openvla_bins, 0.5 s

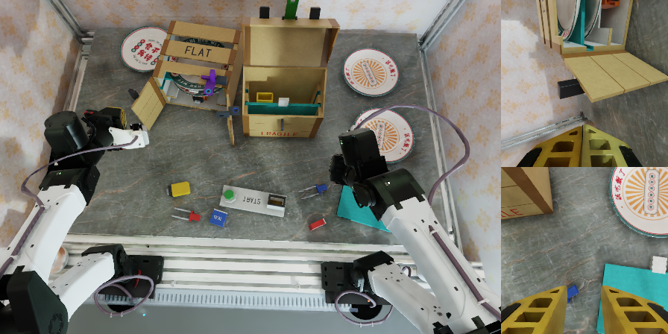R 232 -3 749, 7 -19 98, 99 17 -4, 28. L -324 -135 759, 16 -69 71, -3 71 70, 0. Camera 844, -1 -32 -95

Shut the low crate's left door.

128 128 128 128 128 128 75 111 110 144 120 127 120 0
